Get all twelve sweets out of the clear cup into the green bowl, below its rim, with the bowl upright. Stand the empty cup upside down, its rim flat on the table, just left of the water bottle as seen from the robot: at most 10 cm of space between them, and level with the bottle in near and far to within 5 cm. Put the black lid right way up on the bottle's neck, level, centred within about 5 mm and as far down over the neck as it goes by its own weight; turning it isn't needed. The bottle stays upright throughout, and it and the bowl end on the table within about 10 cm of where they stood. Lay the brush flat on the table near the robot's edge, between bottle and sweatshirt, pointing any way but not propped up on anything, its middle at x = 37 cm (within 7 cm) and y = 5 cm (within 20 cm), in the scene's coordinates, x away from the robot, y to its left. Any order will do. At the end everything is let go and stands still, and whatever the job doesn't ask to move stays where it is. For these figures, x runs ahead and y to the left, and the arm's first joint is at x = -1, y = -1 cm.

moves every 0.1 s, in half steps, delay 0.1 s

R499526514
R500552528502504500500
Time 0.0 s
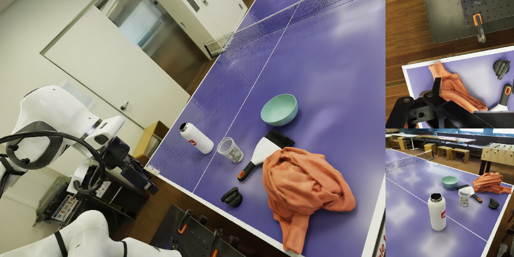C527 R404570337499599485442511580088e300500291

R499576542
R496590550502508500500
R493594557502508500500
R493592557504510500500
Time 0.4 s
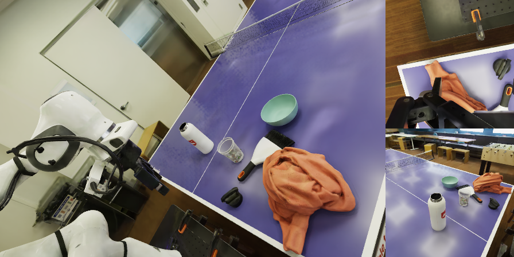C527 R405581342499599485443511581088e303498293

R493592559504510500500
R493590557506510500500
R491590557506510500500
R491590557506510500500
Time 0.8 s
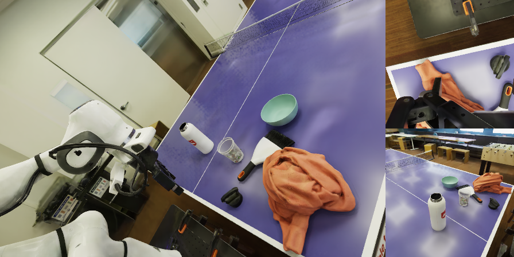C527 R405595349499599487446511583088e308495296

R491590557504510500500
R490590555504512500500
R491590557504512500500
R491592557506512500500
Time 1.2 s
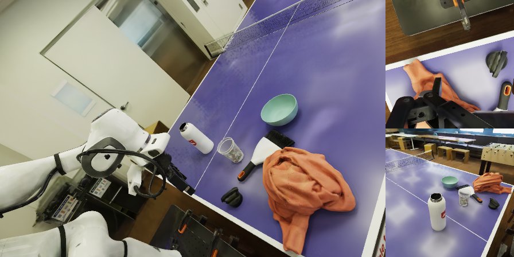C527 R405607356499599488449510585088e316491302

R490590555506512502500
R490590555506512502500
R490592555506512502500
R490590555506512500500
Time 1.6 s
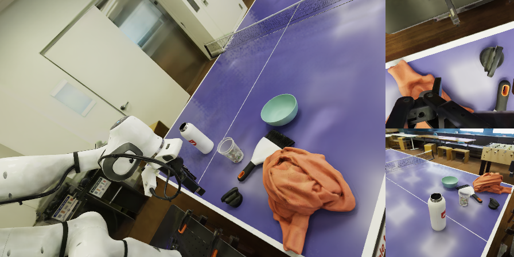C527 R404620364499600491453508588088e326488310

R490592555506514500500
R488594555506514500500
R488592553506514502500
R488592553506514502500
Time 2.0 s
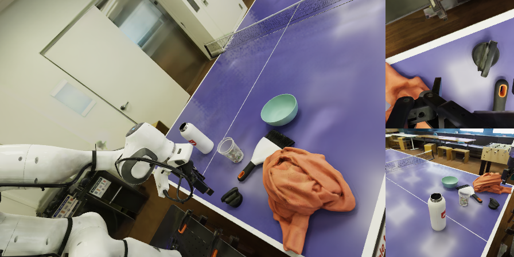C527 R404633371500600494457506590088e338487320

R490588551506514502500
R493566541504512502500
R497556538504510500500
R501546536506510500500
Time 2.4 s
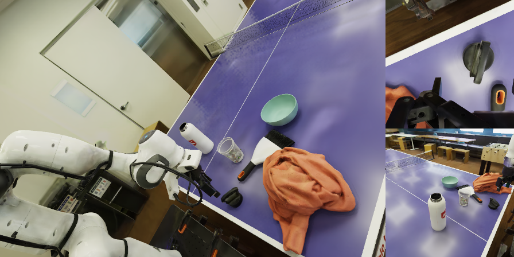C527 R402644376499600496461504592088e348489330

R499540534506510500500
R498536530504510500500
R498530528504508500500
R498524526504508500500
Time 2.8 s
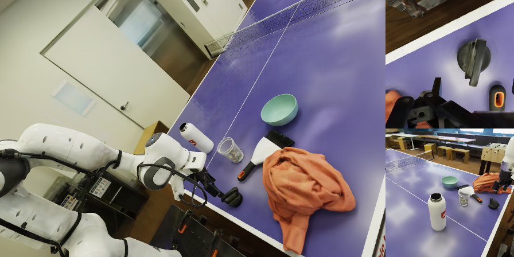C527 R402650379500600498463502593088e353491336

R498520522504506500500
R498518520504506500500
R498518520504506500500
R498518520502506500500
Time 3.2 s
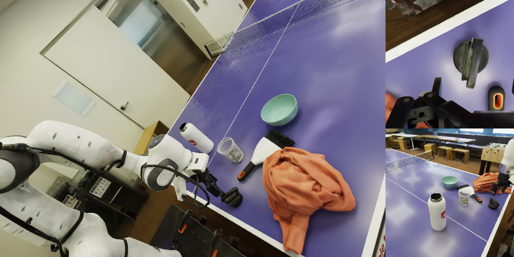C527 R402653380500600499465501594088e356493339

R497514518502506500500
R497508514502506500500
R499504512
R499500510
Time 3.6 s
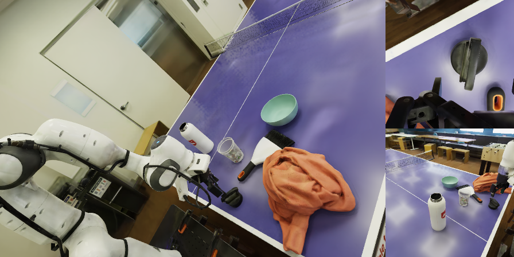C527 R402654381500600499465501594088e358494341

R499498510
R497498510
R497498510
R496500506
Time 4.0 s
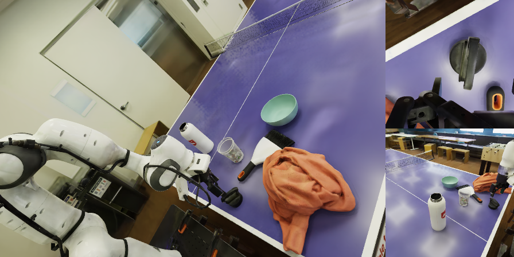C527 R402654382500600500467500594088e358494341

hold
hold
hold
hold
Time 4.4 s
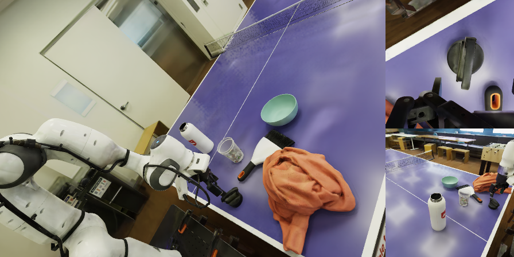C527 R402654383500600500467500594088e359494342

R498530496
R496560494
R493578491
R493582491
R498576494
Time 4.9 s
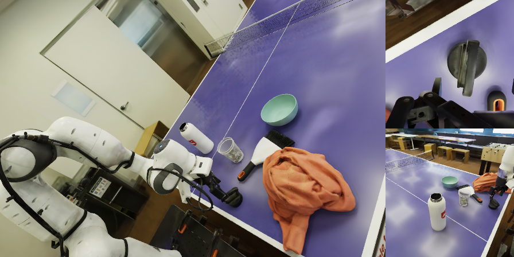C527 R400662382500600500467500595088e363498347

R502566500
R504558502
R504542504
R504536504
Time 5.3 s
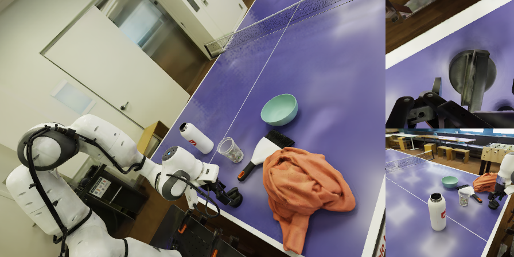C527 R400671381500600500467500595088e370504354

R504530504
R504526502
R502524500
R502524500
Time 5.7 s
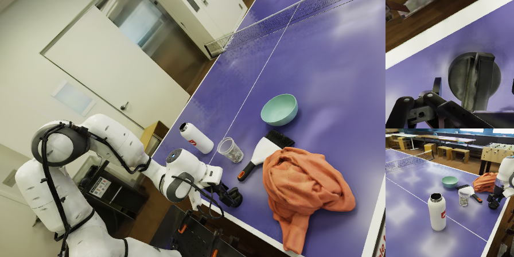C527 R400675381500600500467500594088e373508357

R502522500
R502522500
R502516502
R502510502
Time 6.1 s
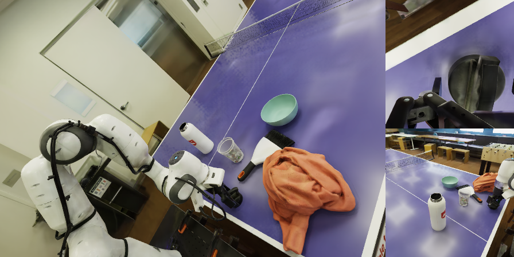C527 R400678381500600500467500594088e375510358

R502506500
hold
hold
hold
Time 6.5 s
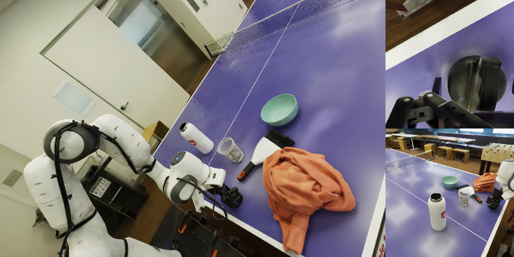C527 R400679382500600500467500594088e376511359

hold
R502498500500500500460
R502498500500500500460
R500498500500498500460
R500498500500498500460
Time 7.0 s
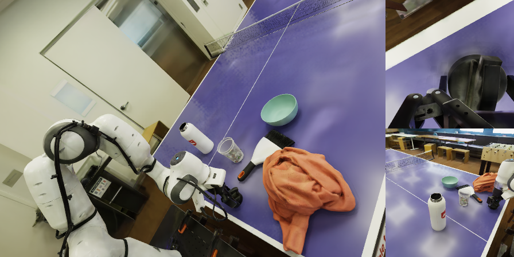C527 R401679382500600500468500595068e376511359

R500498500500498500460
R500498500500498500460
R500498500500498500460
hold
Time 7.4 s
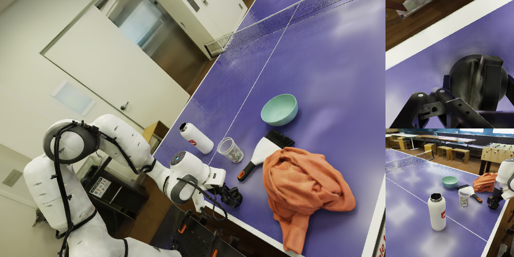C527 R401678382500600500468500595068e374509358

R497456508500494500490
R493414519500490500490
R484386547498474500490
R473370568496460500490
R461368585496450498490
R455376594496444498490
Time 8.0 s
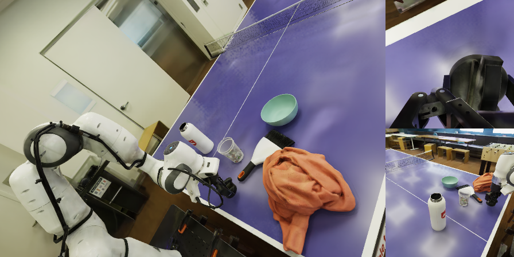C527 R399665392500600500455500589068e366502354

R457384594494442498490
R463392591494440498490
R469396593494440496490
R471400593494440496490
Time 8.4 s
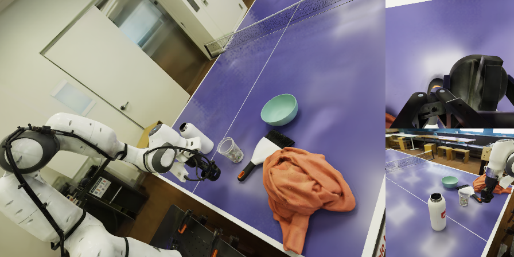C527 R393650409500600500432500573068e355495348

R477410582494444496490
R480422574494450496490
R483430566494452496490
R485436563492454497490
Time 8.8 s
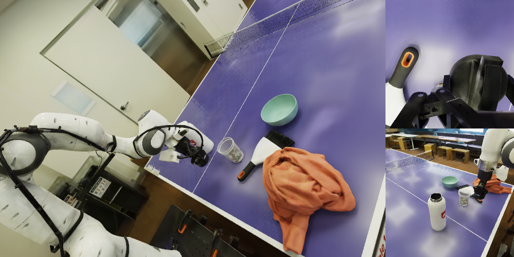C527 R388639423501600500416501554068e350493347

R485438563492454497490
R485438565494454496490
R485440567494454496490
R485444567494454496490
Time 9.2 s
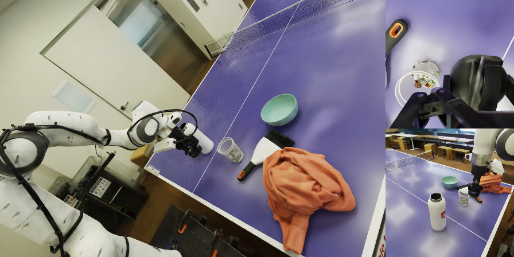C527 R384630434502600499406502535068e348493347

R486448571494452496490
R486452573494452496490
R486458577494450496490
R486462579494450496490
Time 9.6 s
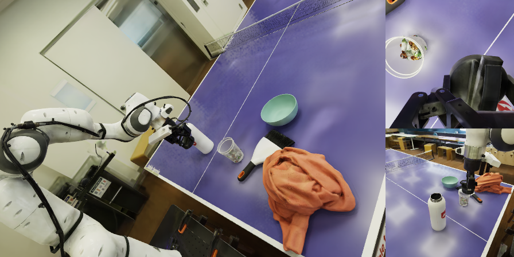C527 R380622446502600500401502514068e348494349

R488464581494450496490
R489466583494448496490
R489470585494448496490
R489472585494448498490
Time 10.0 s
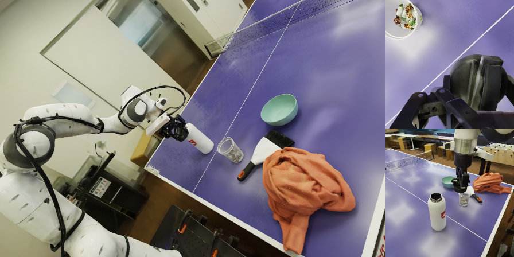C527 R376616458502600501401502489068e349496354

R489476587494446498490
R489480589496446498490
R499488564496460496490
R499494560496464496490
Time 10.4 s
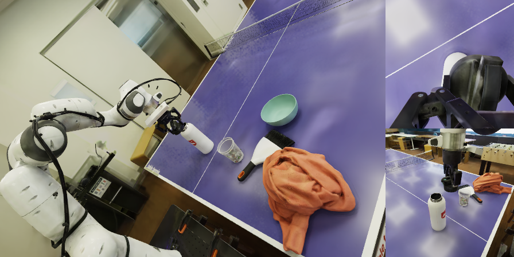C527 R371612470500600502406500466068e351500360

R500496554496464496490
R500496554496464496490
R503496540496474494490
R505500536496476494490
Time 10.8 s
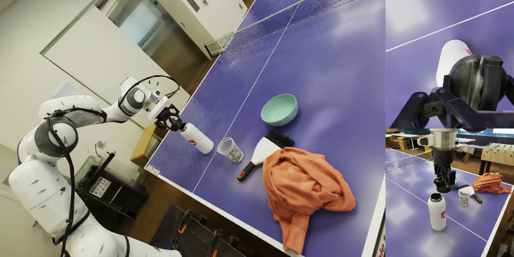C527 R369612478499600502412500452068e353503365

R506500530496478494490
R506500528496478494490
R508500525496480494490
R508500521496482494490
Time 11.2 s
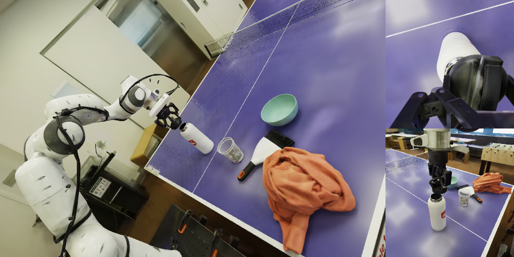C527 R368612482498600502417499444068e354506368

R508500519496484494490
R510500519496484494490
R509500517496484494490
R511500513496488494490
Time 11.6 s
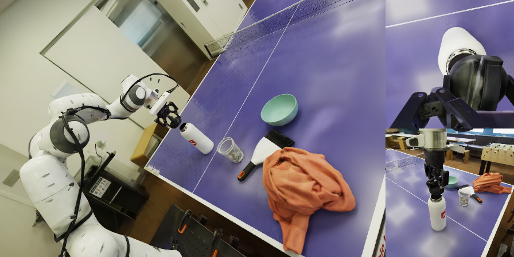C527 R367612485497600502420499439068e355508370

R513502507495492492490
R514502503495494492490
R514500499495494492490
R514500497495494492490
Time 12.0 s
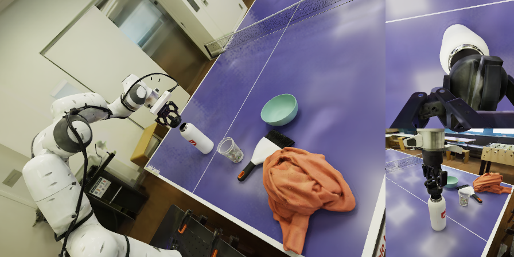C527 R367612486497600502421499438068e355509372

R514498497495494492490
R512498497496496494490
R508500499
R506502500
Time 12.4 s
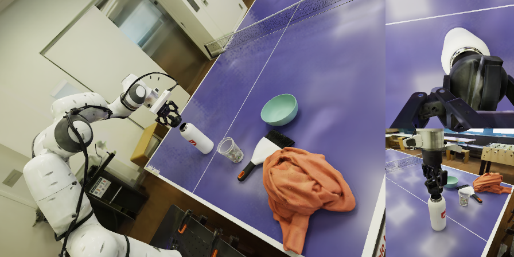C527 R368612486499600500423500436068e355509372

R504502500
hold
hold
hold
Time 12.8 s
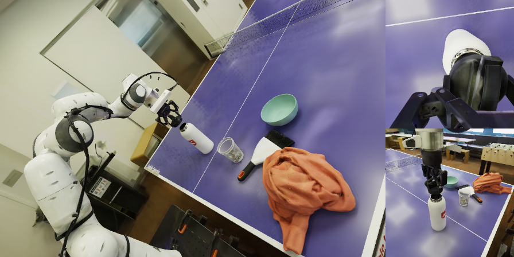C527 R369612486500600500423500436068e355510373

hold
R500508500
R502516498
R502524500
R502530500
R502532502
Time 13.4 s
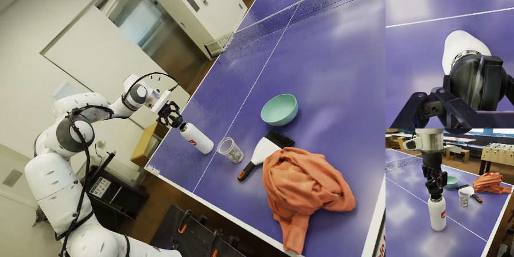C527 R369614485500600499423499436068e355510373

R500534504
R500534506
R498536506
R498534504
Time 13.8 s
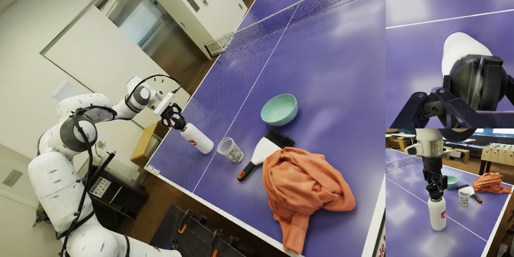C527 R369619486499600498423498436068e356512375

R498532502
R500528500
R500526500
R502524500
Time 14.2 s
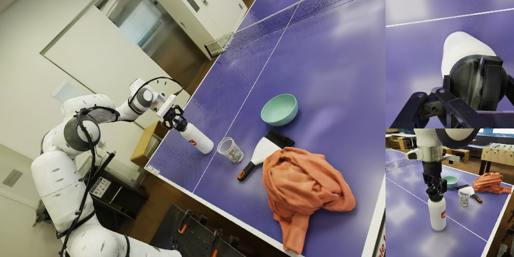C527 R369623486499600498423498436068e356514376

R502524500506502498490
R500518500506502498490
R500512498
R500508498
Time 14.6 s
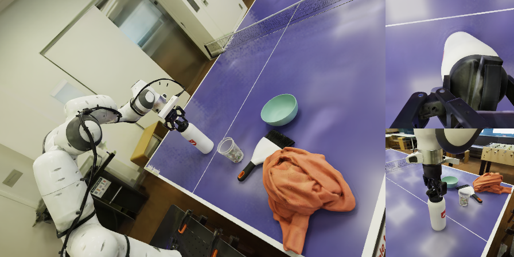C527 R369625486499600498424498435068e357514377

R500508496
R502508496
R502508496
R500508494
R499508492
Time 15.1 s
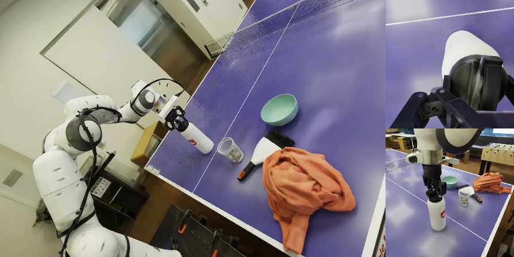C527 R369625487500600500424500435068e356514376

R499508492
R500508494
R500508494
R500508494
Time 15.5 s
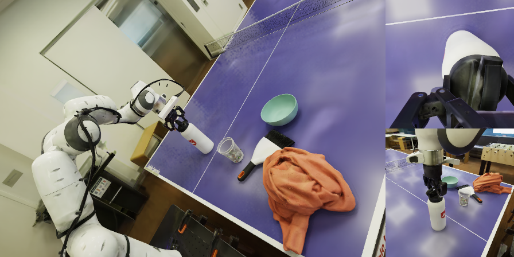C527 R369625487500600500424500435068e356514376

R500508494
R500504498500504500520
R500498500500504500520
R500498500500504500520
R500496502500504500513
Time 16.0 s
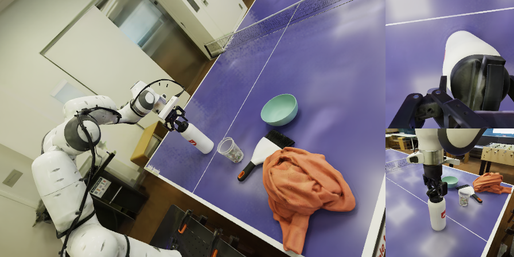C527 R369625486500600500424500436084e356513376

R507462491498500496505
R515426481495498490500
R531430455492492481500
R543442432488488471500
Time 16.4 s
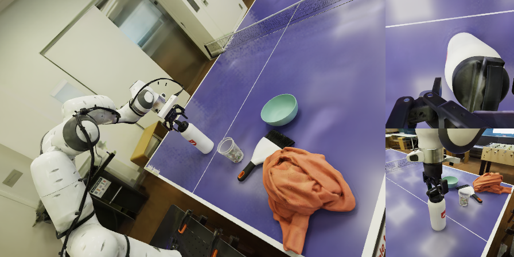C527 R372621486504600500425503434088e355512374

R547468412483484465500
R546490400481482463500
R544502398481480461500
R544506398481480459500
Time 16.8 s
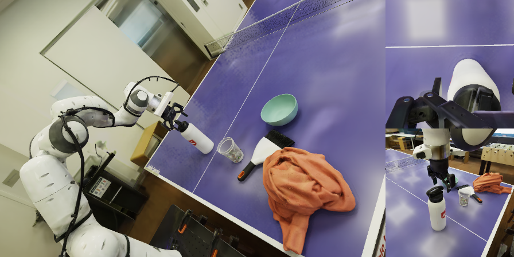C527 R380619475523597494434511426088e352507370

R542510402483480457500
R540512404485480457500
R537520411485478457500
R533528415485478457500
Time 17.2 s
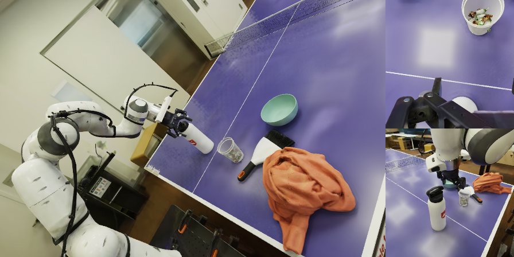C527 R388624462546588488447516417088e349504368

R528538422485476457500
R522546430487476457500
R519554438487476457500
R520560448485478459500
